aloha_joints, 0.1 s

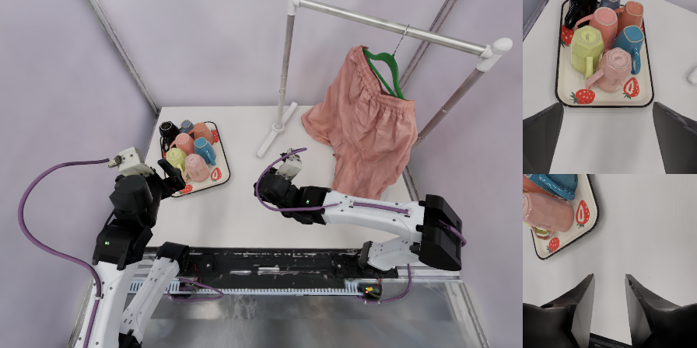R joints 66 84 58 -16 36 68, 225 38 183, 78 33 -54, -3 -83 -56, 31. L joints -10 27 47 -40 -21 -20, 210 318 277, 92 20 -33, 27 -94 21, 83. Camera -112 16 856, 49 3 -87, 1 -100 -3
[-0.180, 0.468, 0.812, -0.702, -0.375, -0.355, 1.00, 1.158, 1.459, 1.018, -0.272, 0.633, 1.190, 0.37]

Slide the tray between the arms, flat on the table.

[-0.180, 0.468, 0.812, -0.702, -0.375, -0.355, 1.00, 1.178, 1.588, 1.148, -0.298, 0.589, 1.350, 0.36]
